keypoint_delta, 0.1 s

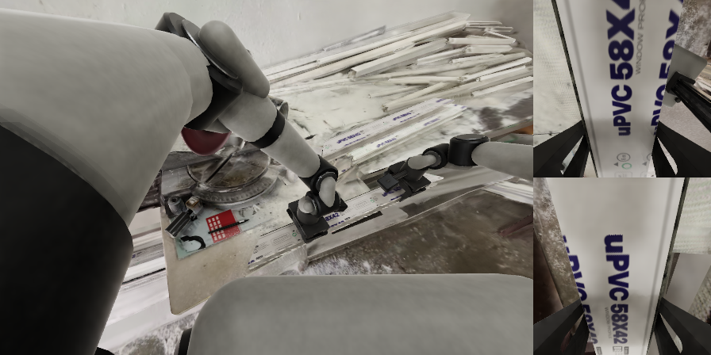R 426 521 436, -1 100 5, -40 -5 92, 59. L 101 522 292, 0 100 4, 39 4 -92, 59. Base. Camera 468, -1 72 70, 100 1 0

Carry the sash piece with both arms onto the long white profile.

R500474503485499538517503463 L500475502485499540517502464
